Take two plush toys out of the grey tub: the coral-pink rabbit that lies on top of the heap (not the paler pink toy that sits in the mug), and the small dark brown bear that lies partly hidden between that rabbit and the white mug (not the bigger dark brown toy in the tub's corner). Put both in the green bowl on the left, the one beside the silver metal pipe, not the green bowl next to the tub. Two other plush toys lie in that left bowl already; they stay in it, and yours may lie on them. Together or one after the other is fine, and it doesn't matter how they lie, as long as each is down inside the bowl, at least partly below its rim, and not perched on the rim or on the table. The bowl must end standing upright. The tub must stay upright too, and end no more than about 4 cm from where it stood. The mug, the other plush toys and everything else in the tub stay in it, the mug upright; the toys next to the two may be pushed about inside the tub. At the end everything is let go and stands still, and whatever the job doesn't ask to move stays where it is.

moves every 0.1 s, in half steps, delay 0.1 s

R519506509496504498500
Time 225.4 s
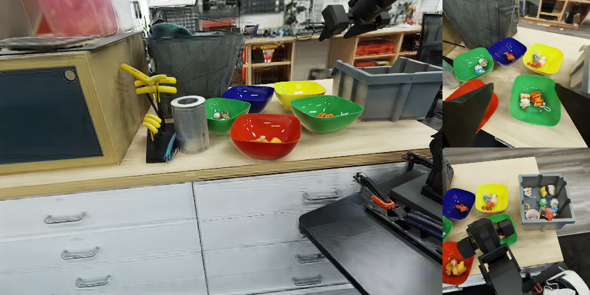C529 R576523434465562570590502544087

R537510517493508497500
R571518533486514495495
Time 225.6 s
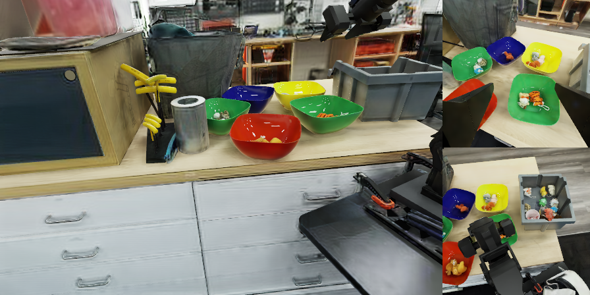C529 R578524435467564569591502542087

R594526545483518493495
R610530553479522491494
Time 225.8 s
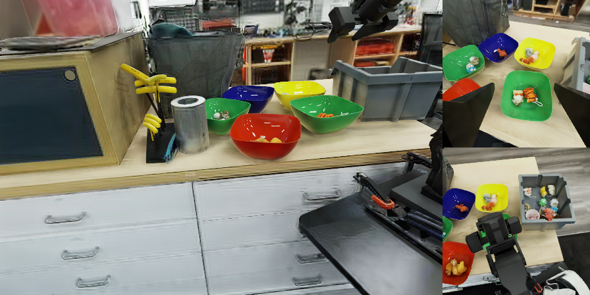C529 R586526439472568568593502537082

R613532554479524491500
R615532553479524491495
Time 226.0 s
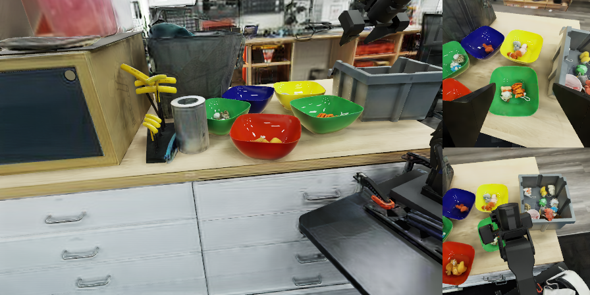C529 R597529444479574564596502529079

R613532554479522491500
R613530554479522491495
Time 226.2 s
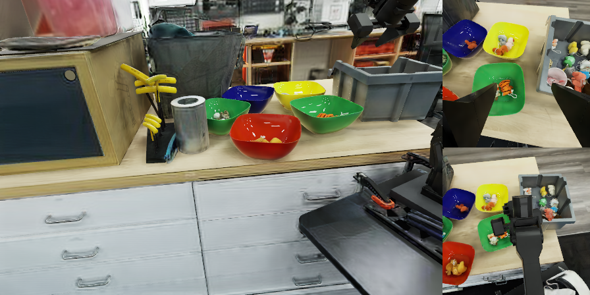C529 R609532450487579560598501521076

R613532554479524491500
R613532554479524491495
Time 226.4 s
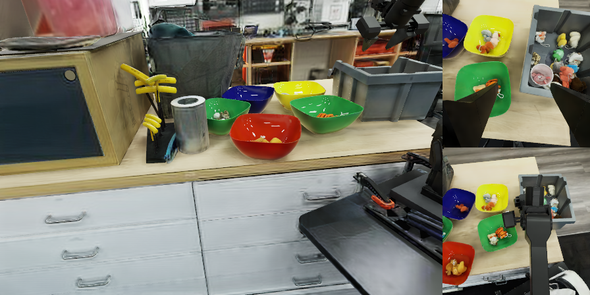C529 R620535455493584554599500513072

R615530553480522490500
R599524544483520490500
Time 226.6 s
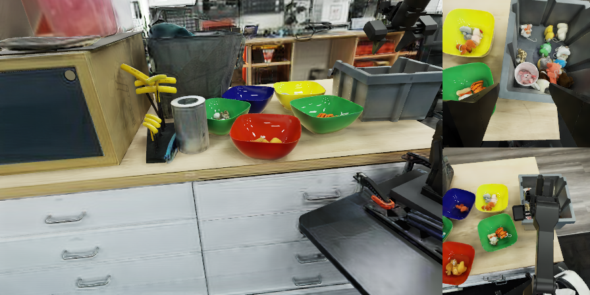C529 R631539460500588548600497505070

R581524537484516492500
R556514529489512495500
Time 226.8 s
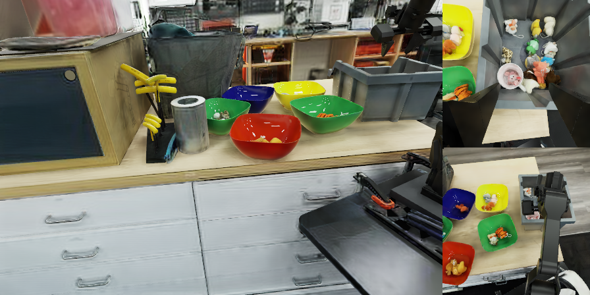C529 R641542465506590542600494499069

R540510521492508496500
R519506509496504498500
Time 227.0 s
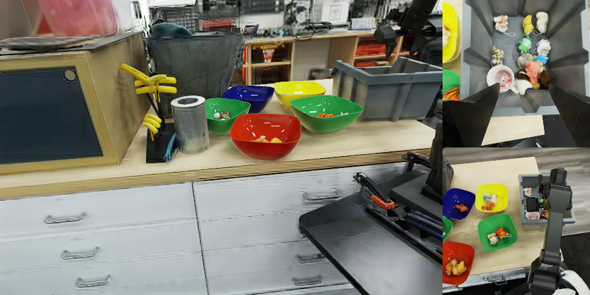C529 R646543467509592538600492496069

R507500503
hold
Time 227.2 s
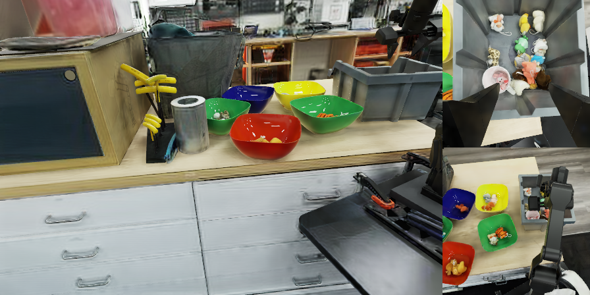C529 R648544468510592537599491495069

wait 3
R504510505
R507522507499502498500
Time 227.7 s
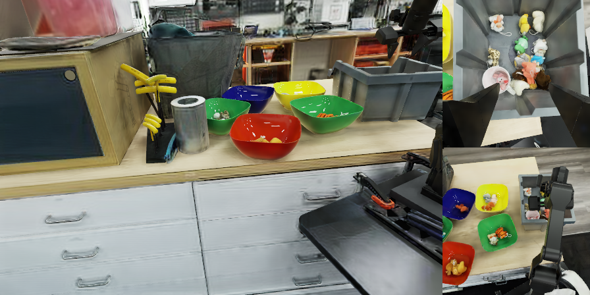C529 R648544468510592537599491495069

R514544512496504495495
R520560518494506492495
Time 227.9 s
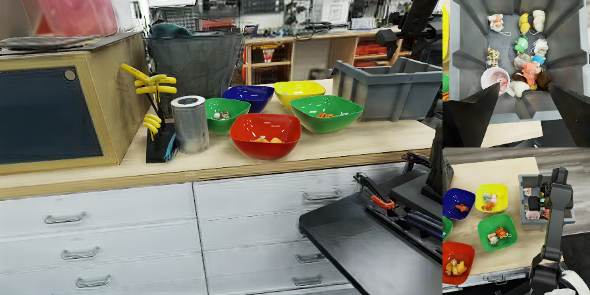C529 R649547469511592537599491494067

R522570521494508492500
R521572522494508492500
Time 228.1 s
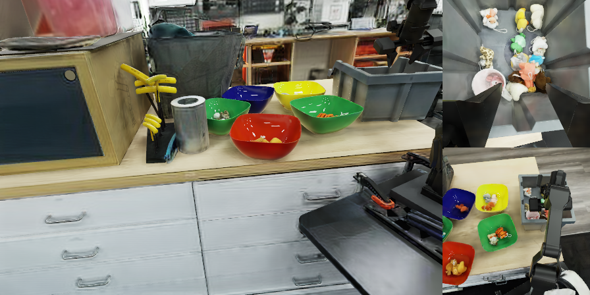C529 R651553471514593535599488493062

R524572522494508492500
R525572521494506492500
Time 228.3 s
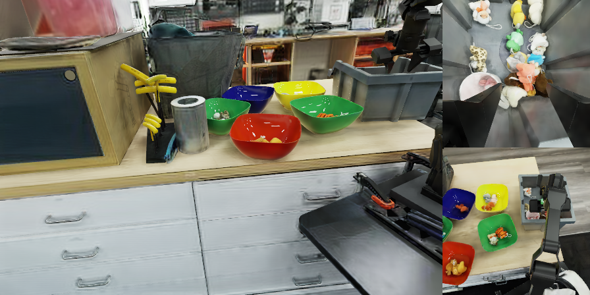C529 R653560473518593533598485490063

R520562518495506494500
R516554515495506494500
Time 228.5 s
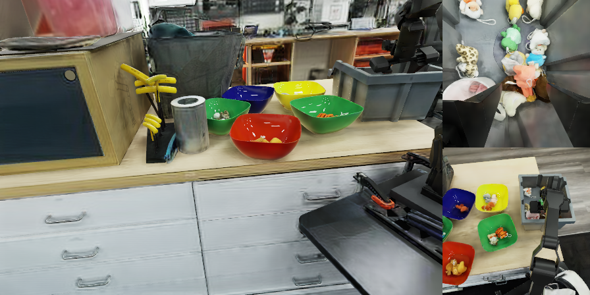C529 R655567475521593530598482489063

R512540513498504494500
R511536509498504494500
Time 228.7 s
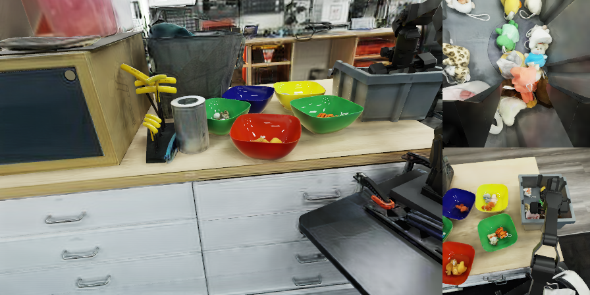C529 R657572476523593529597480487063

R510530507
R510530507498504497500
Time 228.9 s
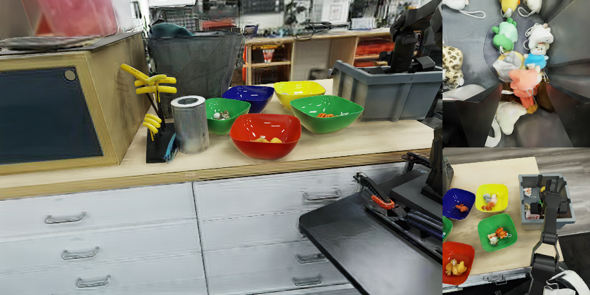C529 R658576477525593528597478487063

R509524509
R506520508498502497500
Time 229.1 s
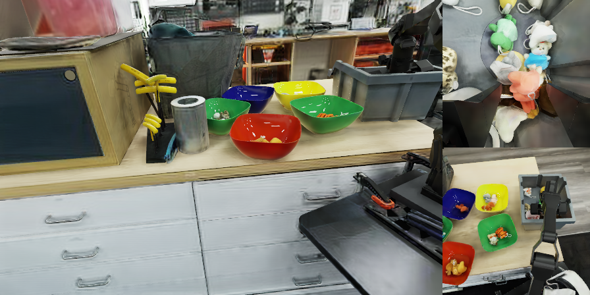C529 R658579478526593527596477486063

R506512505
R504510502
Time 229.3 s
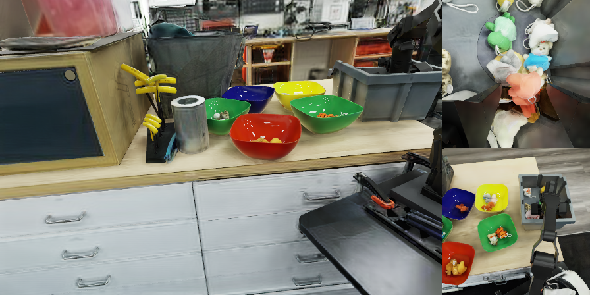C529 R659580478527593527596476485063

R501506502
hold
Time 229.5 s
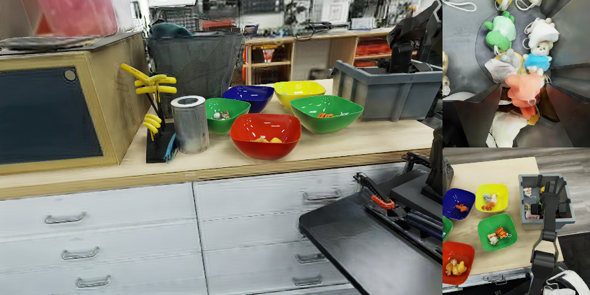C529 R659581479527593526596476485063

hold
hold
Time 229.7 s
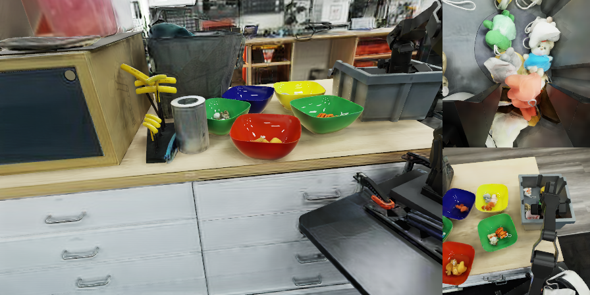C529 R660581479527593526596476485063

hold
R501498502500500500495
R500500500500500500495
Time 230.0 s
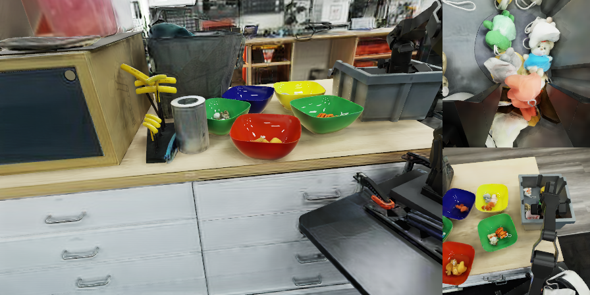C529 R660581479527593526596476485063

R499502498499500498492
R500504497497500500492
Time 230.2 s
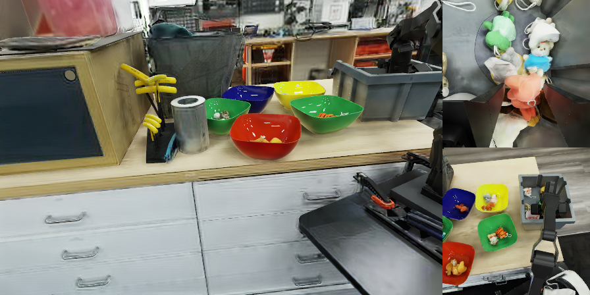C529 R660581479527593526596476485056

R498500501500500500492
R500498500500500500492
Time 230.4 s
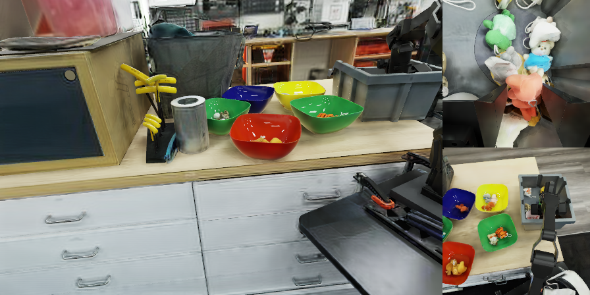C529 R659582479528593526596475486046

R500500500500500500492
R500500500500500500492
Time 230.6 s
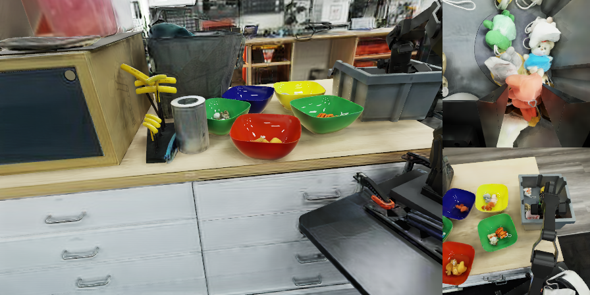C529 R659581479528593526596475486040

R500500500500500500492
R500500500500500500495
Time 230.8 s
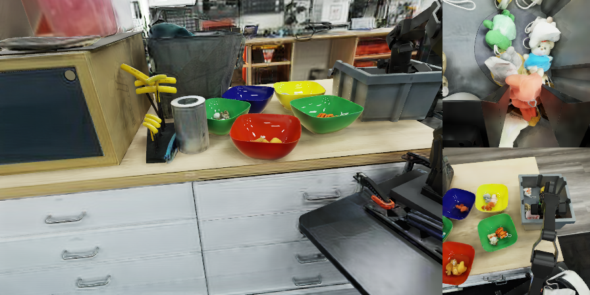C529 R659581479528593526596475486037

R500500500500500500492
R500500500500500500495
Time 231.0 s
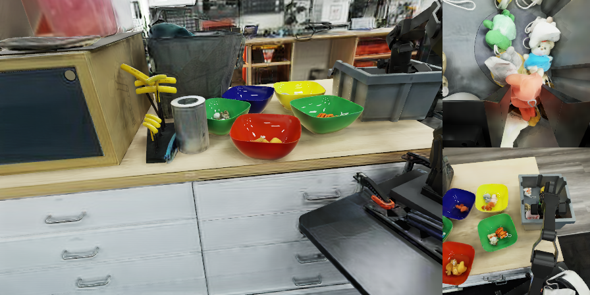C529 R659581479528593526596475486036

R498490497501500502495
R494482495502498503506
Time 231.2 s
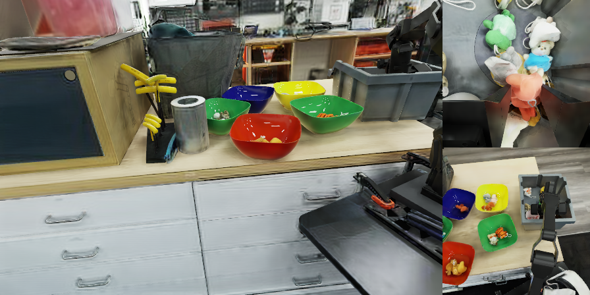C529 R659581479528593526596475486035

R487460489505496506500
R482444489506494508500
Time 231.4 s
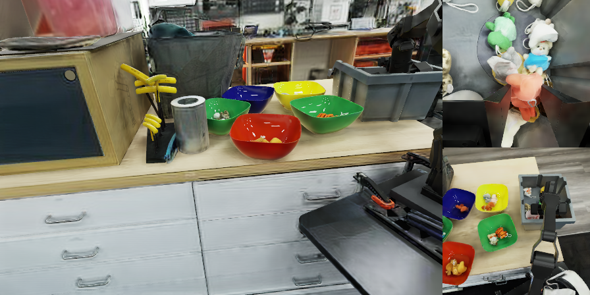C529 R659579478526593527596477486035

R472420486510494510500
R465406486511492512500
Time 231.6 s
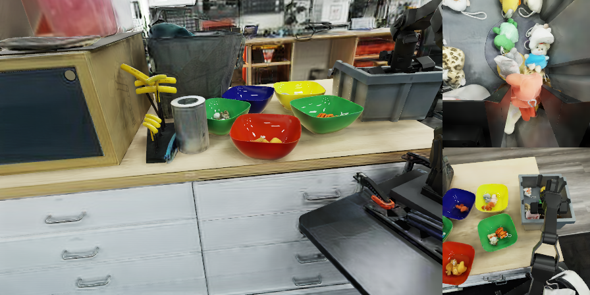C529 R657573477523593530597480487035

R463398487512490513500
R463398487512490513500
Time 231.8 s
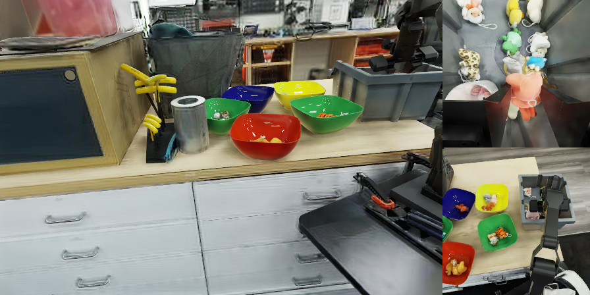C529 R653563476518592534598485489035

R456400490514490509500
R450400492518490504500
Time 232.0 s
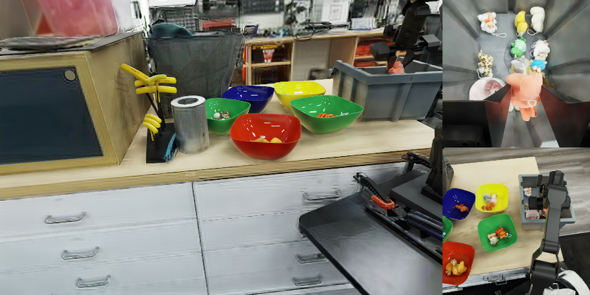C529 R650553474513591538599490491035

R424420494517488503500
R403440492514486502500
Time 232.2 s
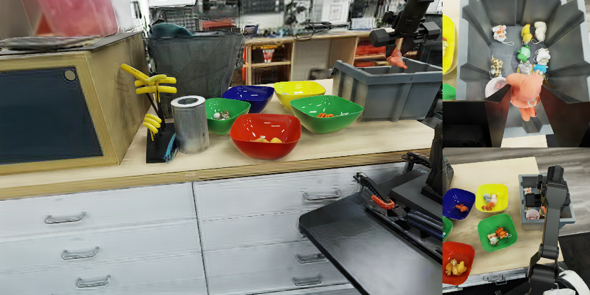C529 R644543474510589544599491495035

R377472490506484505500
R366488489503484508500
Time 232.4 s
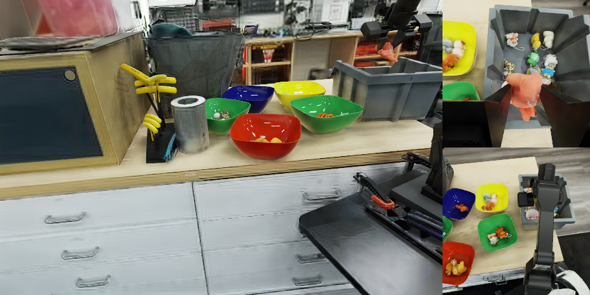C529 R633538473506587548600493500035

R359502489501486509500
R360504488502488506500
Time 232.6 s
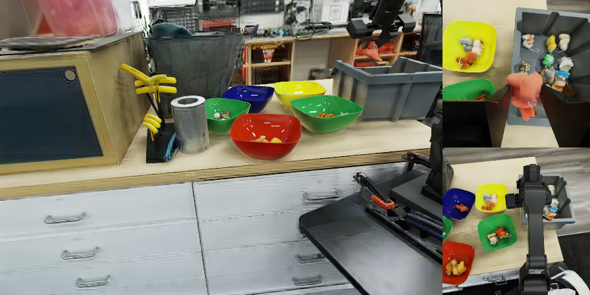C529 R619537472501587549600496505035

R363510488504478505500
R367514490508466504500
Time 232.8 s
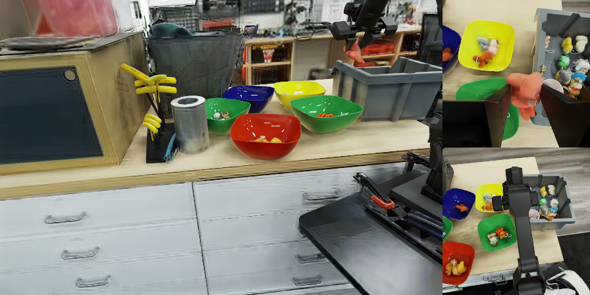C529 R605538471497587550599497510035

R367518490510464503500
R361520489511466502500
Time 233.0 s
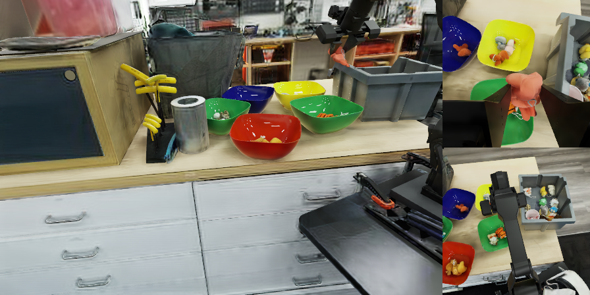C529 R592540470490585551597498522035

R359520489510470503500
R361522489508470501500
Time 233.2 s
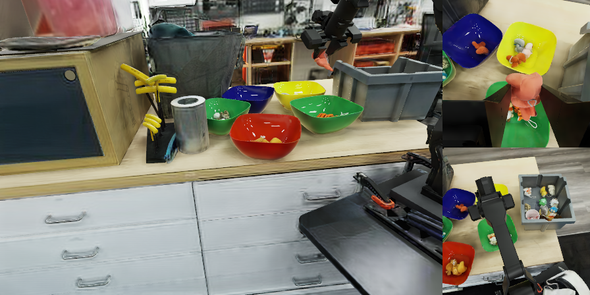C529 R577542469483583553594498534035

R360520488508470501500
R359522489508470501500
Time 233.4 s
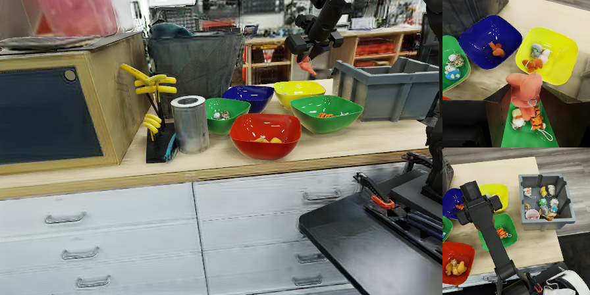C529 R563544467477582553590498543035

R360520491510470503500
R361518489511470502500
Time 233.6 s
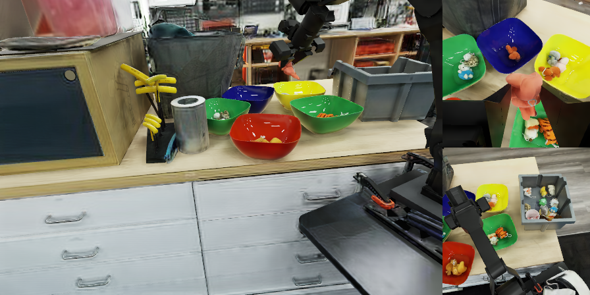C529 R549547466471580552585497552035

R361520489511466502500
R364522490510464500500
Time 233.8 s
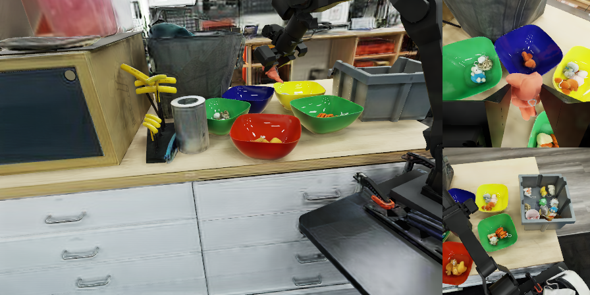C529 R535549465464578552579496561035

R388526492507470500500
R408528493506476501500
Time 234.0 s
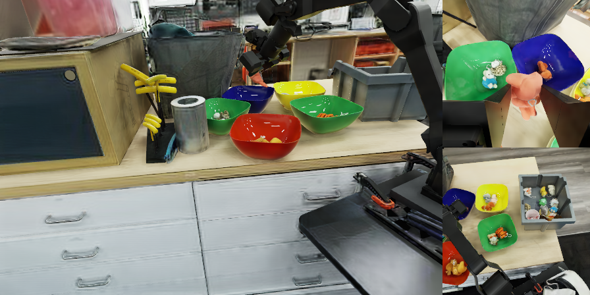C529 R522552464458576549571493570035

R430536496500488500500
R442544498
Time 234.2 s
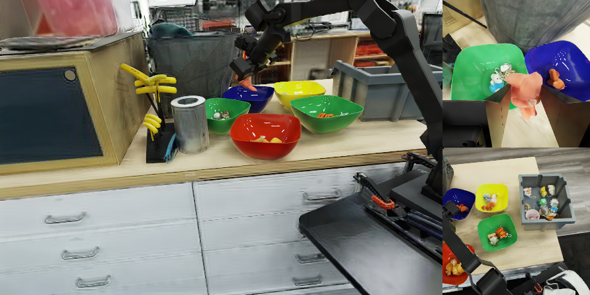C529 R514555464455576547566493575035

R452554498498498497500
R460560499496498498500
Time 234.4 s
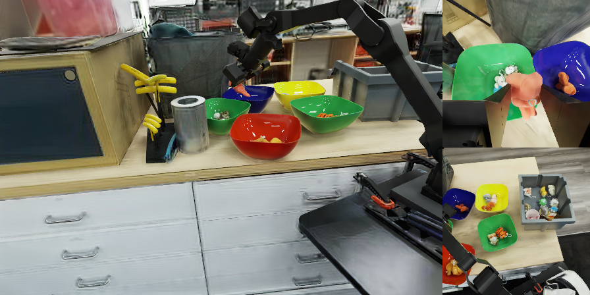C529 R509560463454576545565493576035

R468562501496498498500
R474564502496498498500
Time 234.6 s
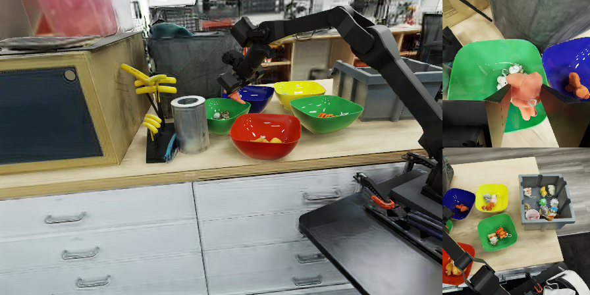C529 R505567463455578544564494577035

R476556500
R478548501496500498500
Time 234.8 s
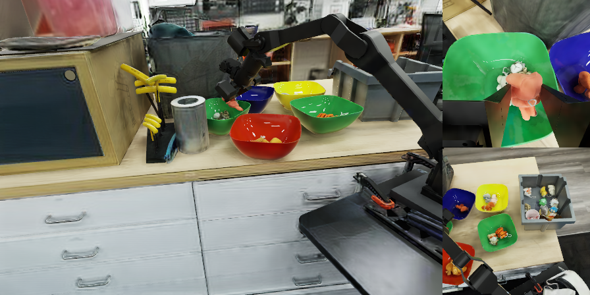C529 R503573463455579543564494577035

R486534501
R490522500
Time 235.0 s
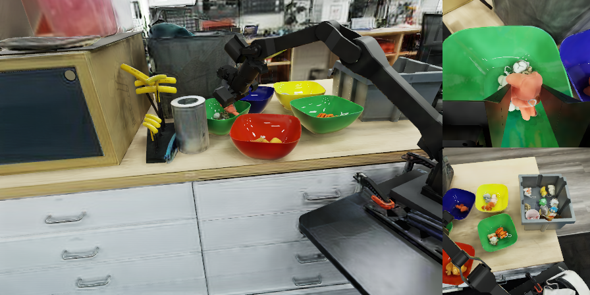C529 R501578463456579542563495577035

R494512499
R500502500
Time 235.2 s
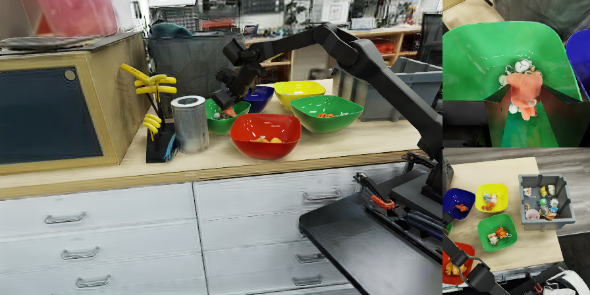C529 R500579463456580541563495577035

hold
hold
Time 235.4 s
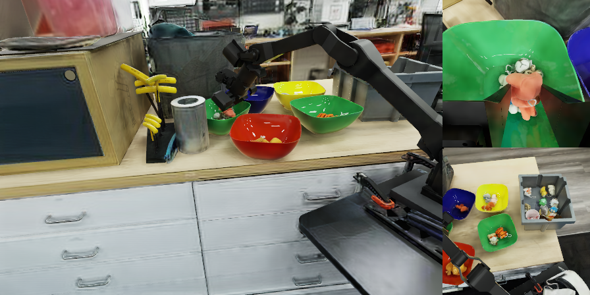C529 R500580463456580541563495577035

hold
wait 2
R500498503500498500531
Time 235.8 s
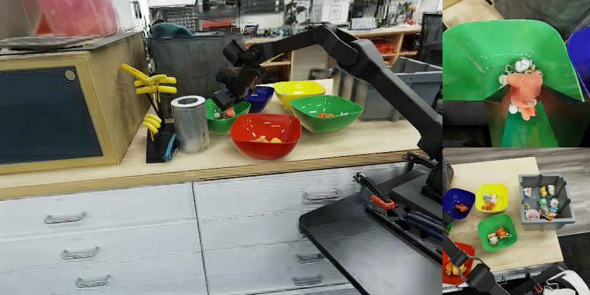C529 R500580463456580541563495577035

R500500500500498500531
R500498500500500500520
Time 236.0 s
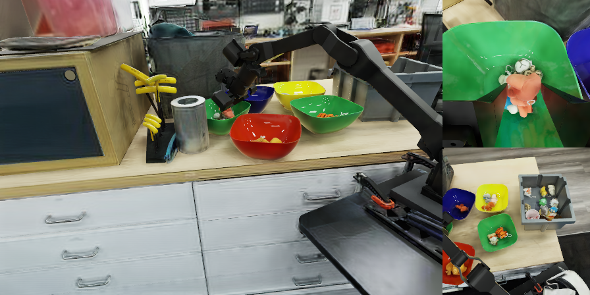C529 R500579463456580541563495577057

hold
R505482496
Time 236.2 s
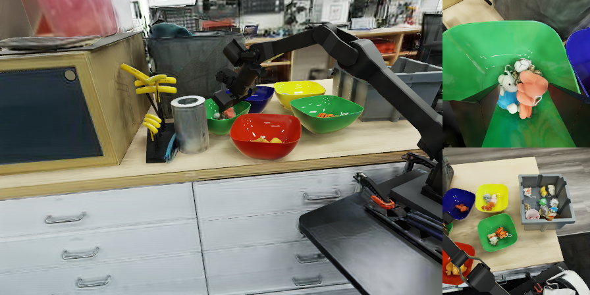C529 R500579463456580541563495577067

R510468490
R520436483
